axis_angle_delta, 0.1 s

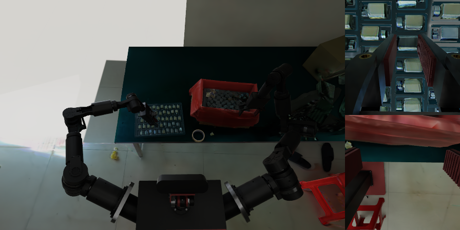R 452 -437 240, 2 0 -100, -1 -100 0, 86. L 498 139 45, 2 -31 -95, -100 -7 0, 25. Camera -127 37 1301, 48 -1 -88, -1 -100 1

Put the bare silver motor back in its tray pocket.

right position: 0.0 0.0 0.0
left position: 0.1 0.1 -0.2; rotation: 0.63 -0.63 0.46 0.5; gripper: 2.0
